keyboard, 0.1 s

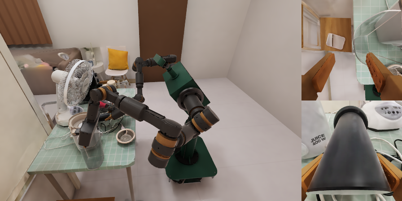R -328 715 835, -85 48 -20, -23 0 97, 56. L -306 560 468, -35 94 -1, -3 0 100, 37. Base. Head 8 52. Camera 808, 0 56 83, 100 0 0

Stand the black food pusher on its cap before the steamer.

R> d8 f1 w7 i1 l3 x16 L> x2 B 0 0 0.1
